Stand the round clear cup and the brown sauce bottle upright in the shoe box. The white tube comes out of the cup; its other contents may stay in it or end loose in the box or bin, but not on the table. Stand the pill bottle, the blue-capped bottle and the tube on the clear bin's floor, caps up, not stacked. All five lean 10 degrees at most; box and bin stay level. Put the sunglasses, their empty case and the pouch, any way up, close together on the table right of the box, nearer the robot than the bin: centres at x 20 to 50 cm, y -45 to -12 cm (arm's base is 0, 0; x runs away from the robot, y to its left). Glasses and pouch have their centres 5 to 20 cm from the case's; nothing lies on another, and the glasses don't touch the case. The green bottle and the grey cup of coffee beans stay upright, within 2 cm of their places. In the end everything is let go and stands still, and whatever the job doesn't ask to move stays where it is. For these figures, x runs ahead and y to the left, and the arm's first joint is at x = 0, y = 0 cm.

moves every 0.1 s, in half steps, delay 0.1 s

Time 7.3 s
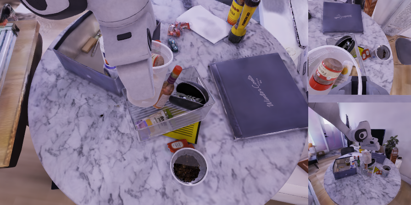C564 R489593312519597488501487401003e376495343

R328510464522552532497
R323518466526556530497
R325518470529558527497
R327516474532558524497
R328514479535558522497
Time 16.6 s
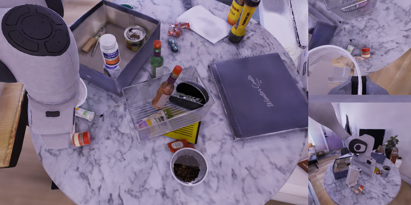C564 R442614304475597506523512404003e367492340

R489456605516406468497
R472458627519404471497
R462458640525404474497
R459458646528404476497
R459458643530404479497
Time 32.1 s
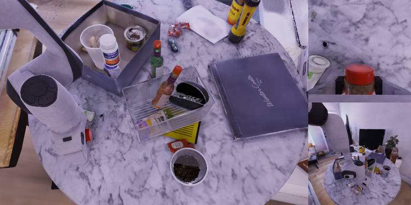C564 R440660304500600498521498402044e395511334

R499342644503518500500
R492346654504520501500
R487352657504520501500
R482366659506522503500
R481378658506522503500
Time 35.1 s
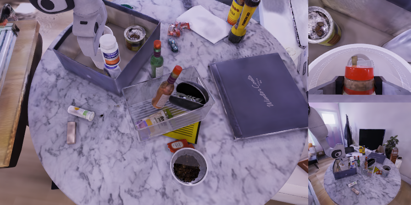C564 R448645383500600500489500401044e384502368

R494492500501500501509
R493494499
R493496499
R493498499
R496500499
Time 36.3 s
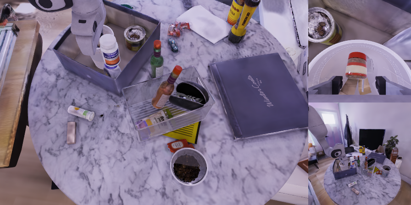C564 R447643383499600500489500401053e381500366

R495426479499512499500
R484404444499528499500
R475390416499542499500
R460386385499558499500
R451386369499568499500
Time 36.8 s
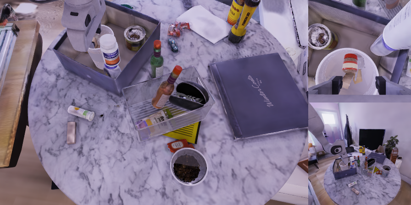C564 R446629373499600501472500404053e369494358

R443398353499576499494
R440412345499582499494
R438444338498586496500
R440472336498590496500
R440514339497588497500
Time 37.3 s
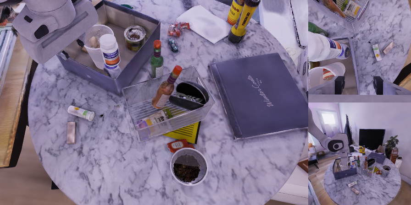C564 R438614343499600501429500430046e351488344

R444544343497586500500
R456572360497578500495
R466590372496572499495
R478606397496558499500
R486618413492548500500
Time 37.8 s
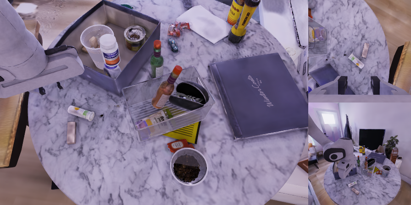C564 R427623317500600504404501472040e353489341

R494624431490534502500
R498626438489526503500
R506620453489514503500
R513616463490508505500
R515596473492502503500
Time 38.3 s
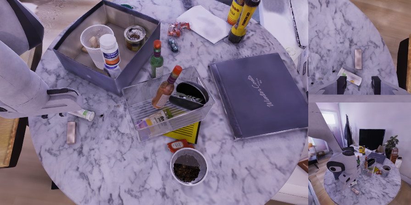C564 R424642309501600503401501489040e375495341

R518578478493500502500
R516552482494500500500
R515532484493500499500
R515518484493500499500
R514512485494500497500
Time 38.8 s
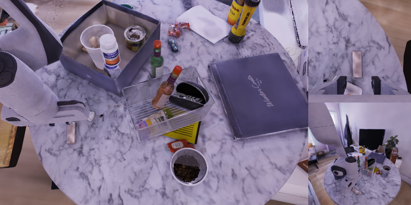C564 R425651308499600503401499490040e385501338

R512510487494500497500
R509510487
R507512490
R504510493
R503508497
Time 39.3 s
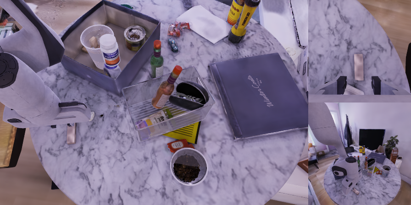C564 R426651307500600500401500490040e387502338

R503504497
R501500499
hold
R500496500
R499496501
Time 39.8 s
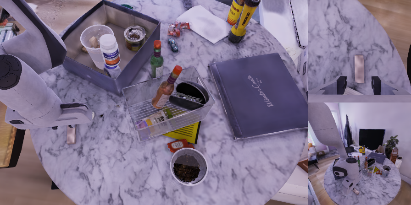C564 R426652306500600500401500490040e388503337

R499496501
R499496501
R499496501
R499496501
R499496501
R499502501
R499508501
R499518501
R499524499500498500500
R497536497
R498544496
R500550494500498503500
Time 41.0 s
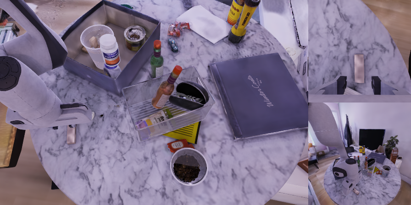C564 R426655307501600501401501489040e390505335

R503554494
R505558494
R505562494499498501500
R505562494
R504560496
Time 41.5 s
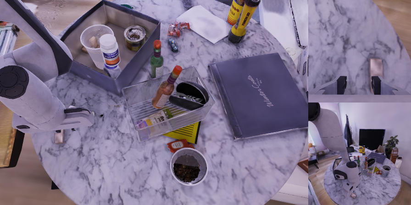C564 R425662306500600501401500488040e394510330

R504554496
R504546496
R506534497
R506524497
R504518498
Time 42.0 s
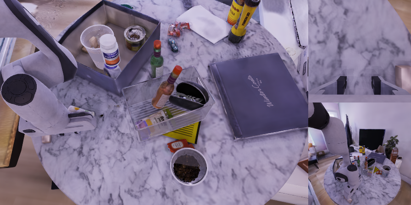C564 R425668306500600501401500488040e398516326

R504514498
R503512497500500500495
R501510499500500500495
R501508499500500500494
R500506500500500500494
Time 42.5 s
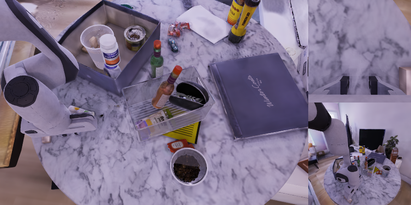C564 R426669306500600500401500488033e399517325

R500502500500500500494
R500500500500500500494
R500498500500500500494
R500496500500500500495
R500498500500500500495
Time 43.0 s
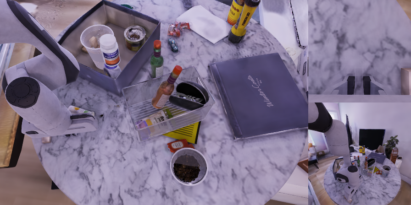C564 R426670306500600500401500488017e399518324

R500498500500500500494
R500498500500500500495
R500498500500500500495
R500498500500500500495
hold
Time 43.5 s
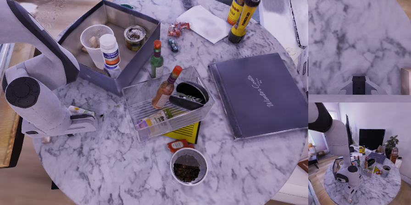C564 R426670306500600500401500488000e399517325

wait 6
R500488500
R499480501
R482460502500500500509
R462444505499500501509
R428438509500498503524
R403438513500498503517
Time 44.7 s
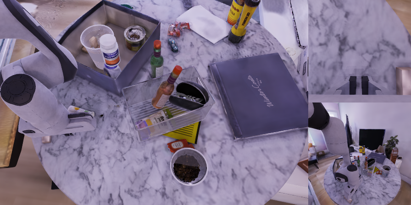C564 R424665305501600499401501488017e396514325

R393446515503500503522
R391452513501500501512
R414464510500500500512
R437472509
R463480507
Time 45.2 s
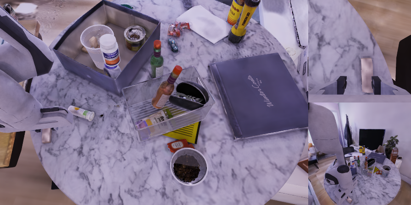C564 R407659307499600500401499489042e387507323

R482486508
R492490506
R495494506
R495496506
R493496504
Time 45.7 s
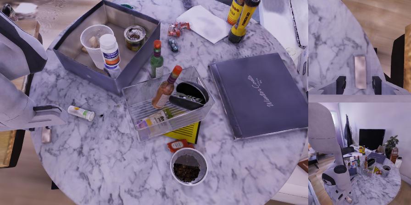C564 R406658307500600500401500488042e384505322

R494496503
R496496502
hold
hold
hold
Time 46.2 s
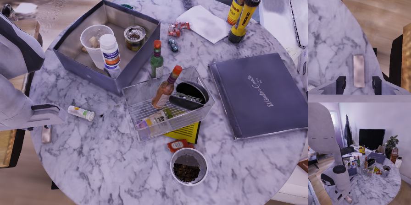C564 R405657307500600500401500487042e384505322

hold
hold
R501508501
R501516501501500501500
R500536503501498501500
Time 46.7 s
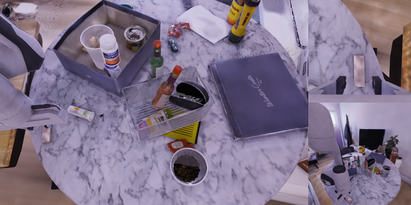C564 R405657308500600500401500487042e384505321

R500558503501496501500
R499572501
R500580500
R504574498
R507564498
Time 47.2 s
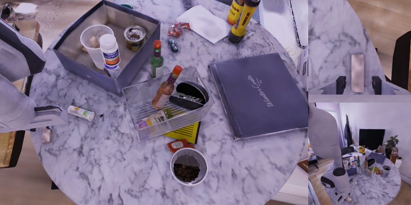C564 R404664308500600500401500485042e387511316

R507546498
R507532498
R507522498
R507518496
R506516497500500500495
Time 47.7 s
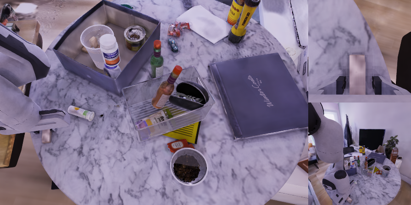C564 R404668308500600500401500485042e390516311

R503516497500500500495
R501512499500500500494
R500508497500498500494
R501504499500498500494
R500502500500498500494
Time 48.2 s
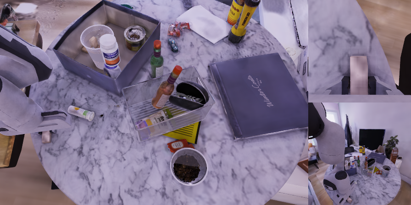C564 R405670308500600500401500486026e391518310

R500502500500498500494
R500502500500498500495
R500502500500498500494
R500502500500498500495
R500502500500498500495
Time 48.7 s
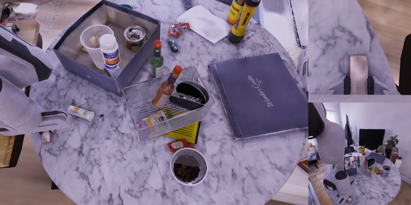C564 R405670308500600500401500485022e391518310

R500502500500500500507
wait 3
R499490499
R499480499
R499446499
R499414499
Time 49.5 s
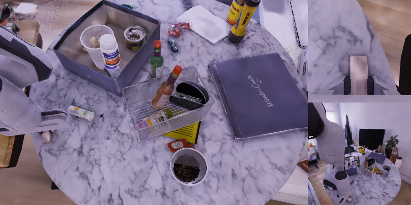C564 R405669308500600500401500485022e390516312

R500392503
R499380510
R502378521
R504384531
R511392544
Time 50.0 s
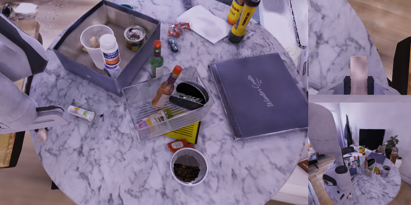C564 R408656307499600499402499483022e384504326

R517400555504504498500
R523406566506504497500
R524412571507506498500
R528412584508506500500
R533412594510508498500
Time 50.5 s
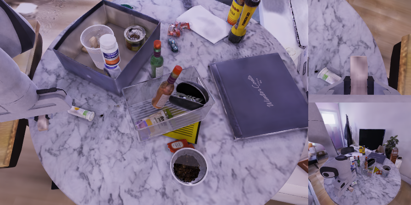C564 R415642312499600496402498480022e372494341

R540410603510508498500
R543408609511508500500
R550404613511506500500
R559400616508506500500
R568402632507504501500
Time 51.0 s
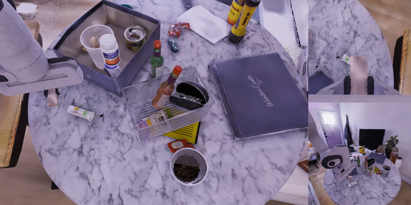C564 R427628327501600498402500480022e357489343

R571406646506504503500
R568426665506502503500
R562446676506502503500
R548482682506502505500
R538512681504502507500
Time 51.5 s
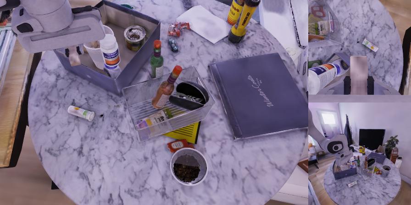C564 R442615354504600499403503476022e355489348

R529548667503504508500
R525572655500504508500
R519592617502506507500
R514604584502506504500
R509594549502508504500
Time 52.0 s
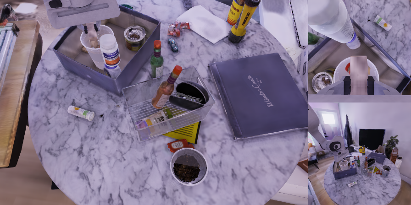C564 R447627380501600500404501474022e368493359

R504578528501508501500
R502552518501506501500
R499532516
R498510514
R496496516506504500500
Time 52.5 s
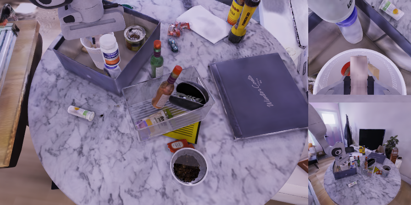C564 R448641381500600498403499475022e380499366

R496488516506504500500
R495484514506504500500
R495484511
R493484513
R493484510
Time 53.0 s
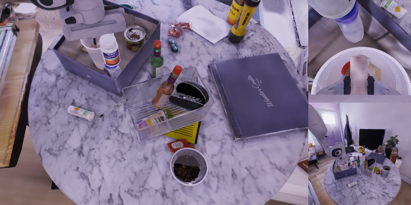C564 R448641382500600499403500476023e381500366

R493484507
R493486504500502500514
R492490500499500501508
R490496499
R489498498
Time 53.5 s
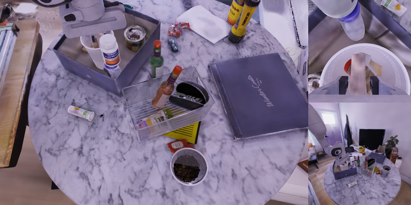C564 R449639383501600501403501476027e380499366

R491500497
R496502499
R500502497
hold
hold
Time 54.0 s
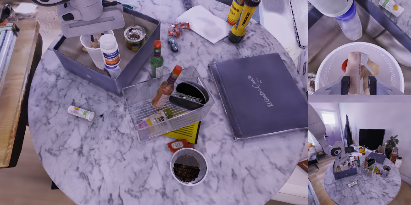C564 R447639383500600500403500476029e379499366

hold
hold
hold
hold
R501490501
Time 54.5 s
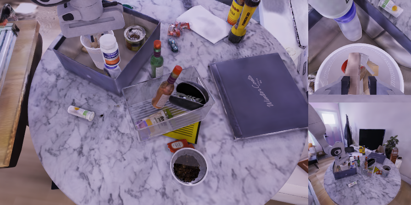C564 R447639383500600500403500476029e379498366

R501480501
R501452501
R501426501
R503412500
R500408497
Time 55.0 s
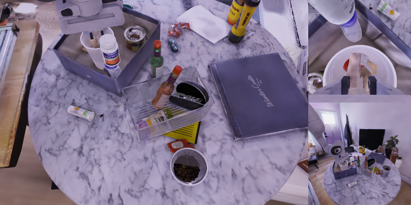C564 R448632383499600499403499476029e374496363

R497412480507492498500
R493418461511484497500
R489416430517468497505
R487410403523458496505
R486404375530448498506
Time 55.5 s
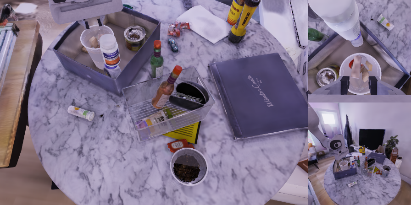C564 R449618375500600504406501465033e362491355

R486400360535440497500
R484422348540432499505
R485446343541426500500
R489492345541424503506
R498532350540426504505
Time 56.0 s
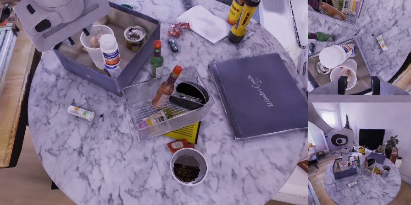C564 R445605346491597524427510432039e355489344

R508574360534430507505
R516606367529434510500
R522640386522442512500
R525664403519448512500
R526680431513462509500
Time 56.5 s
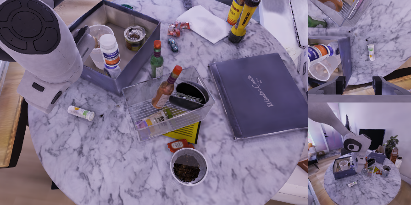C564 R442619321475590535456521413043e373495344

R525688455510472507500
R526670478509482503500
R527652489506490500500
R525612494504494496500
R525582494504496493500
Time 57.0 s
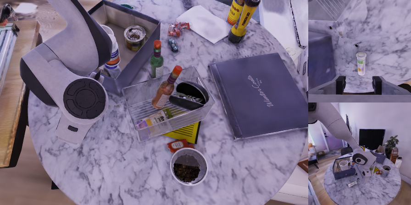C564 R442646316465587534464522409043e396509346

R524550495504498493500
R524530495504500490500
R521518495504500490500
R518516498504500490500
R516516498505500491500
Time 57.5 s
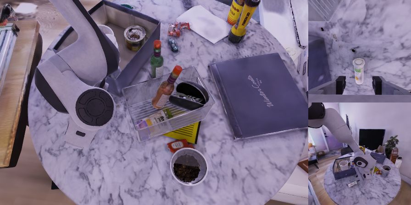C564 R443650316465587534465521409043e401514346

R514516500504500493500
R511516497503500494500
R508514497
R504510498
R503504500
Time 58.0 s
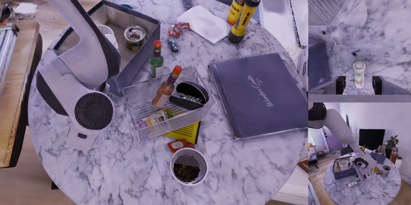C564 R445653315468588536466524409043e402515345

hold
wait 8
R496506504
R492514509
R484536518
R477556525
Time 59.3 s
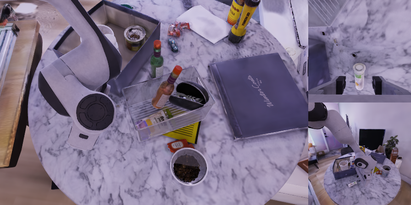C564 R445654316468588536466524409043e403516345

R471570528
R470576526
R477562519
R482548513
R490528505
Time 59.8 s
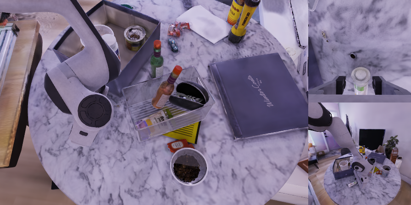C564 R441665321467588535465524409043e406520346

R494514500
R499506499
hold
R500504500500498497495
R500504500501498499495
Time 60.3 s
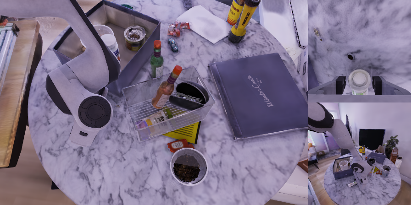C564 R440666321467588535466523409041e407522346

R500502500501498499494
R497502500501500499494
R499502499501500499494
R499502499500500500494
R499500499500500500495
